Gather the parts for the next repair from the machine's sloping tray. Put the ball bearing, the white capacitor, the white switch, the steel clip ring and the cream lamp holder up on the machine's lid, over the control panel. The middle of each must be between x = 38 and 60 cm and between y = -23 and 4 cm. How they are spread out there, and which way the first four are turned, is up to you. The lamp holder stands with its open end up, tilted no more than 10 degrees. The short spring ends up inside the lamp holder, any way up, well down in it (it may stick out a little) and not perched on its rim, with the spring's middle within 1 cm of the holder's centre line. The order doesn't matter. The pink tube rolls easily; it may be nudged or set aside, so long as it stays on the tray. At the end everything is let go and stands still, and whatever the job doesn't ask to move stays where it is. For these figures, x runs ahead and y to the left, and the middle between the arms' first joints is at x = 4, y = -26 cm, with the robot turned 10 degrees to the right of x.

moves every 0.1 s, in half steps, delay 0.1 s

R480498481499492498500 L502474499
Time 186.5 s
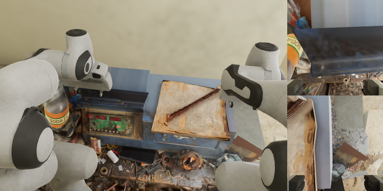C546 R599694417501600501599499485078e582609302 L445694435500600499599500484079e429609321

R457494463496484497500 L502448499
R416490437494466496500 L505398497
R383486415493454495500 L510356493498502501500
R356482397494442492500 L522324489498510501500
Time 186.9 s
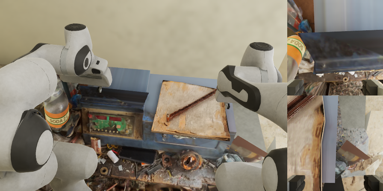C546 R592693414502600499600498494078e583611298 L445686436500600500599500484077e428610320

R344482387494436492500 L533308486498518501500
R335484396495432489500 L549308483497530499500
R333488408495430489500 L560312482497538499500
R328500422497424488500 L573320480496550500500
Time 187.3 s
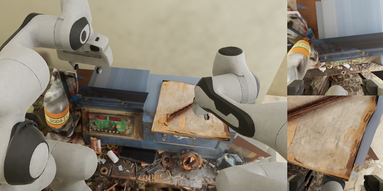C546 R564689399509600498595492531078e590617287 L450654434500600502596501473077e426612316

R325508430495418489500 L583324479496558500500
R320518446495410489500 L590328483493562499500
R314528462495406489500 L594328487491564500500
R310544486495400489495 L590334492491562500500
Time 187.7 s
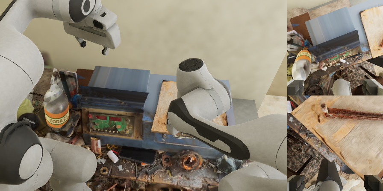C546 R538690389515599505572485568078e596616290 L462628429501600504584502447077e424610320

R306558504493398490495 L589338496491562500500
R307572519493394490493 L578362500489554501500
R308580527493392490493 L568380502490546503500
R315596526493390490495 L550412507490534503500
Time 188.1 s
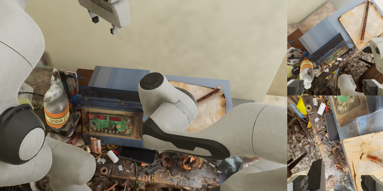C546 R511697389514598516527481594064e589608308 L473606426501600504567502426077e426606330

R317610523491388491493 L539436507492526502500
R332628516489390492493 L524462508492516502500
R342642509487390491493 L514480506494510501500
R360658504484392490500 L509490505494508501500
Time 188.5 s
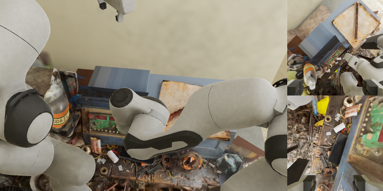C546 R487712391508597522471481594052e574604332 L477598427501600503560502420077e428604337

R373670500483394488500 L505496502494506501500
R383680497483398488500 L504496500494506501500
R389686492484400486500 L504498500494504501500
R396682493487404486500 L504498500
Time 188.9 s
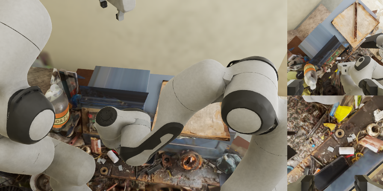C546 R473732391504598521430487570053e561610355 L477598427500600502559501419077e429604339

R402676495488408486500 L504500500
R414654498492422488500
R425632501495434489500
R446598500498450492500
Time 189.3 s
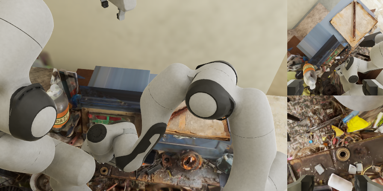C546 R462755389502598518406496534053e547625373 L478598427500600500558500419077e429603340

R464572500500462496500
R479544502501476497500
R487524502502486499500
R491514504502492499500
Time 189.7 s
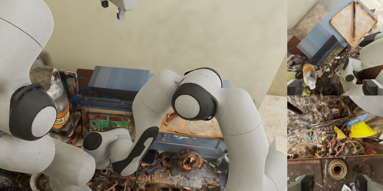C546 R457765388502599517401499517053e540634378 L478598427500600500558500419077e429603340

R493508504
R495510503
R495510503
R496510502
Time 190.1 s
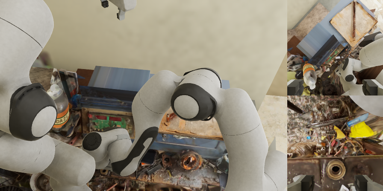C546 R457765388502598518401499515053e540634378 L478598427500600500558500419077e429603340

R496508502
R498506501
hold
hold
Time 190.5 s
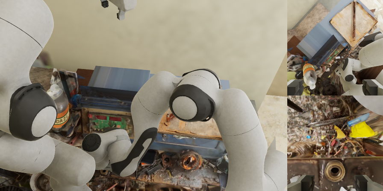C546 R456767389502598518401500514053e539635378 L478598427500600500558500419077e429603340

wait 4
R495514504
R489530510
R490542512
R492550511
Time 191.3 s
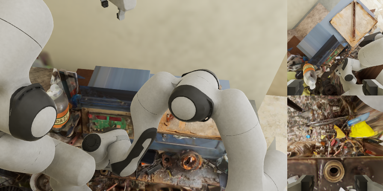C546 R456769390502598518401499514053e538637379 L478598427500600500558500419077e429603340

R495544507
R497534504
R498518501
R499508498
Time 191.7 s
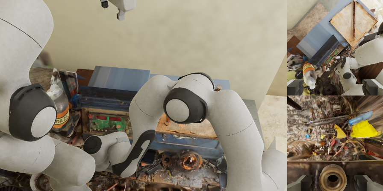C546 R456775391502598517401500512053e536641381 L478598427500600500558499419077e429603340

R501502497
R503500496
R505500496501506502500
R505500496
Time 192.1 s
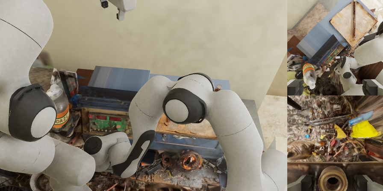C546 R456775391502598517401500512053e535641381 L478598427500600500558500419077e429603340

R505500496
R505498496
R505498496
R505498496
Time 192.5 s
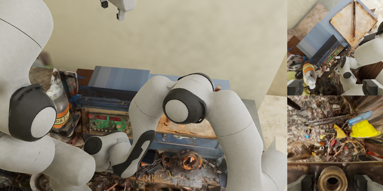C546 R456775391502598518401499514053e535641381 L478598427500600500558500419077e429603340

R505500496
R505498497
R504498498
R503496501
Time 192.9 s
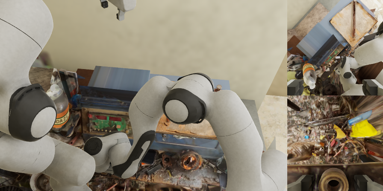C546 R456775390502598517401499515053e535641381 L478598427500600500558499419077e429603340

R503496501
R501496502
R501496502
R501496502500500500495
R501496502500500500495
R503496501500500500495
R502498499500500500493
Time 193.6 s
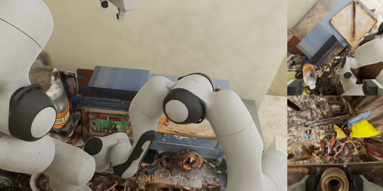C546 R456775390502598518401499515045e535641381 L478598427500600500558500419077e429603340

R502500499500500500493
R502500499500500500493
R500500500500500500493
R500500500500500500493
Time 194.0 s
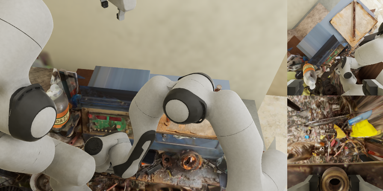C546 R457775390502598518401499515034e536641380 L478598427500600500558500419077e429603340

R500500500500500500493
R500500500500500500495
R498500501500500500495
R498500501500500500506
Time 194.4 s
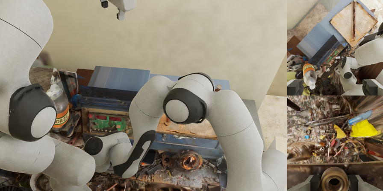C546 R457775390502598518401499515034e536640380 L478598427500600500558500419077e429603340

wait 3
R505480496
R510460493
R513426500497498504500
R516398505494496505500
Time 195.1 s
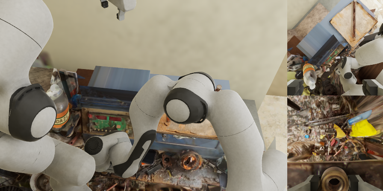C546 R457772390501598519401498515034e538637380 L478598427500600500558500419077e429603340

R521364525485490510500
R531340545479484512500
R538328559478482515500
R545326565478480515500
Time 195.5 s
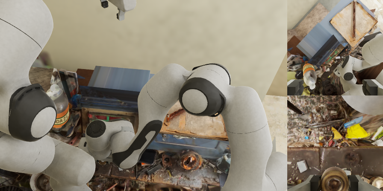C546 R457750396494599511401493511034e550627378 L478598427500600500558500419077e429603340

R540330572481484511500
R532334574486486507500
R537338575489490501500
R541340574494494496500
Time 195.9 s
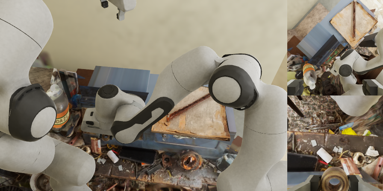C546 R462725409487599503401487507034e565617374 L478598427500600500558500419077e429603340

R546346580496498493500
R550352584497500490500
R549382601497502490500
R547408615496504491500
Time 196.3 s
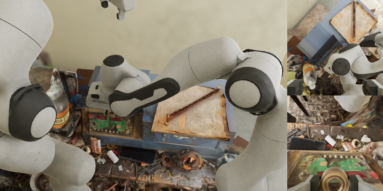C546 R470704423491599505401491509034e572611368 L478598427500600500558500419077e429603340

R540446623494506492500
R536474627490506494500
R521506608491504495500
R509530587490502498500
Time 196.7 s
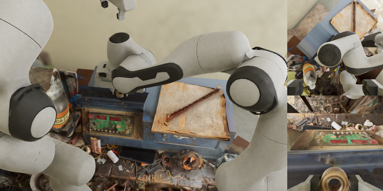C546 R478697442496600507401495515034e573612370 L478598427500600500558500419077e429603340

R503544543488498499500
R503548510491496500500
R498536496493496499500
R494526496496496500500
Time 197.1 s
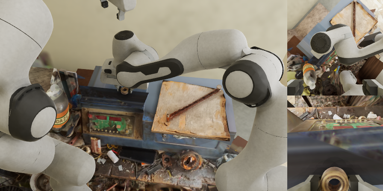C546 R481703446497600503401496516034e574615376 L478598427500600500558500419077e429603340

R491514500
R489510505
R487506509
R485506510
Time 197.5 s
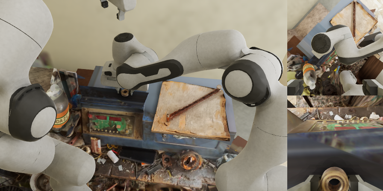C546 R481705446498600503401497516034e574616377 L478598427500600500558500419077e429603340

R485506510
R485504510
R485502510
R487502509
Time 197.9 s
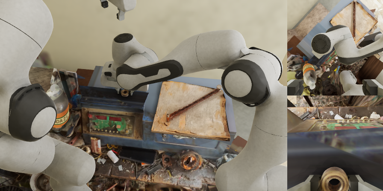C546 R480705446498600503401497515034e574616377 L478598427500600500558500419077e429603340

R488502508
R492502506
R495502503
hold
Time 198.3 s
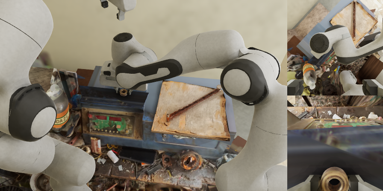C546 R479705447496600502401496515034e573617379 L478598427500600500558500419077e429603340

hold
R503498496
R504496498
R505496497
R505498497
R504498498
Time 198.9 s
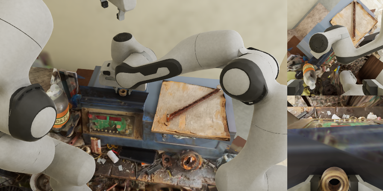C546 R478706447496600502401496515034e573618380 L478598427500600500558500419077e429603340

R504498498
R504496498
R502496499502500499515
R502496499502500499515
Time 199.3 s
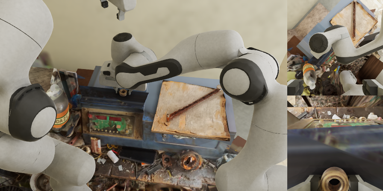C546 R478706447496600502401496515037e573618380 L478598427500600500558500419077e429603340

R502498499500500500511
hold
hold
hold
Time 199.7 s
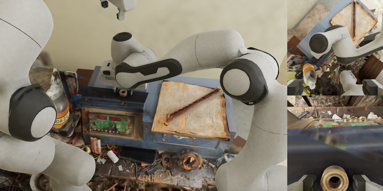C546 R479705447497600502401496515049e573617379 L478598427500600500558500419077e429603340

R498482501
R494462505
R498450483500496500500
R501446457499492498500
R494464414498484496500
R488484381499478494500
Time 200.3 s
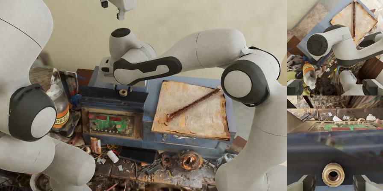C546 R477698444498600503401497512049e573615375 L478598427500600500558500419077e429603340

R482520355502470490500
R482548340503464488500
R481590351505462488500
R478622368507460492500
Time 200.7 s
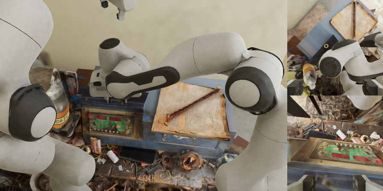C546 R472702422504600503400504496049e570612368 L478598427500600500558500419077e429603340

R479652394510462493500
R480672410510466493500
R469686433512470492500
R458692447511474490500
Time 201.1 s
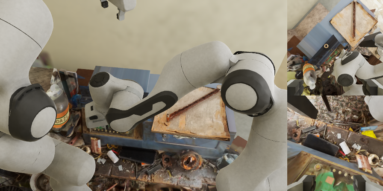C546 R471720408510599512403512479049e566613369 L478598427500600500558500419077e429603340

R462690459514480488500
R467684465515486486500
R472656474514492488500
R474630479513494491500
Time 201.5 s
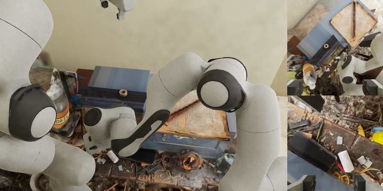C546 R469749401518595524408525469049e553625378 L478598427500600500558500419077e429603340

R482592486511498495500
R492566488509500496500
R495538494
R494522496
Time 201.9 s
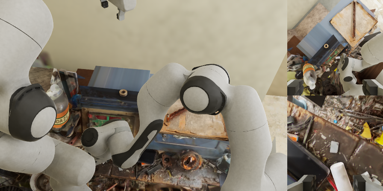C546 R468760399521593530410530469049e546631381 L478598427500600500558500419077e429603340

R492514497
R492512497
R491512495
R493512495
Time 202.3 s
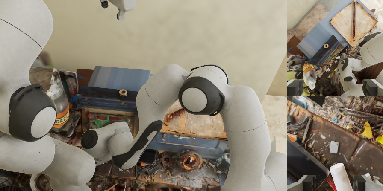C546 R468761399521593530410530470049e545632381 L478598427500600500558500419077e429603340

R494510496
R496508497
hold
hold
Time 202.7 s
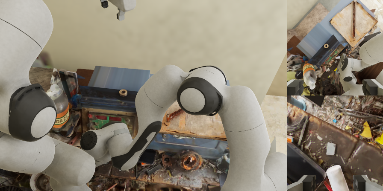C546 R467762398521593530409530470049e544633382 L478598427500600500558500419077e429603340

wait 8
R500514509
R497530517
R498542519
R500550518
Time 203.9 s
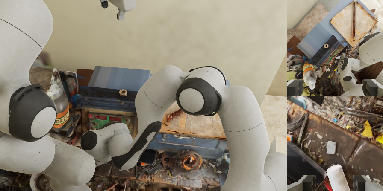C546 R468764400521593531410531470049e543635382 L478598427500600500558500419077e429603340

R499546512
R496538506
R496524502
R495514498
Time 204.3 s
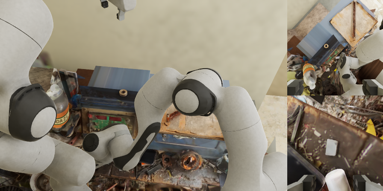C546 R469769402522593531410532470049e542638384 L478598427500600500558500419077e429603340

R496508495
R497506495
R497506495
R498506496
R498506496
R500506496
R500506496
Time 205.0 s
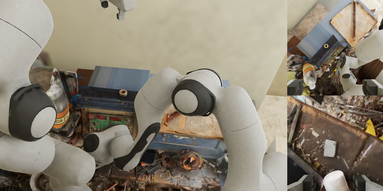C546 R469769402522593531410531470049e542638384 L478598427500600500558500419077e429603340

R503506496
R503504496
hold
hold
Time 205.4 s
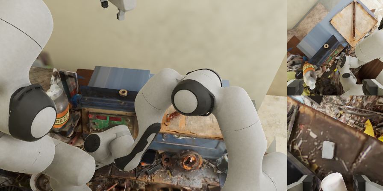C546 R469770401521593530409530470049e542638384 L478598427500600500558500419077e429603340

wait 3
R501498502500500500495
R501498502500500500495
R501498502500500500493
R501498502500500500493
